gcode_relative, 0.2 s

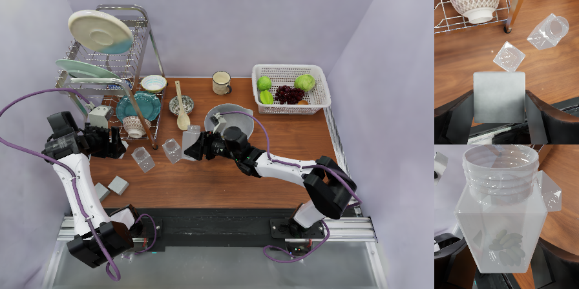R 247 89 188, 41 87 -27, 53 -47 -71, 57. L 227 347 243, 64 -22 -73, -22 -97 10, 57. Camera -160 5 965, 48 -1 -88, 0 -100 1

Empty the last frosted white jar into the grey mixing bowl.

T1 G91 G1 X12.3 Y-16.5 Z10.5 A1.1 B8.2 C-0.8 S15.4
T2 G91 G1 X0.7 Y15.7 Z-18.5 A0.6 B-0.4 C0.5 S16.5
